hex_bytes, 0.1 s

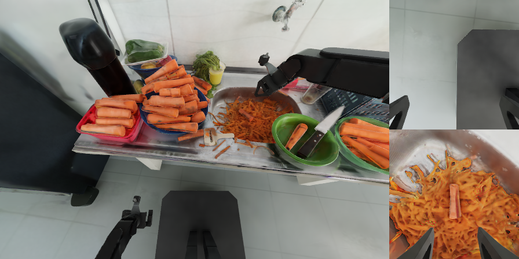R 283 380 409, -18 94 28, 84 0 54, 48. L -291 801 -52, 0 97 26, 100 0 0, 99. Base. Camera 477, -1 86 51, 100 1 0

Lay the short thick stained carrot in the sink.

done
